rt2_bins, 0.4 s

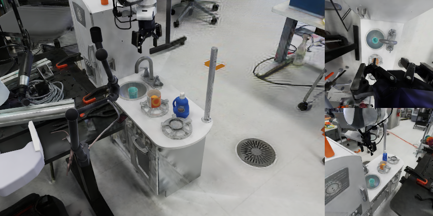R 659 138 230, 0 0 -100, 99 17 0, 87. Camera 85 -890 865, 41 65 -64, 84 -54 0

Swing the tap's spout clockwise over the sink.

1 128 128 128 128 128 128 0
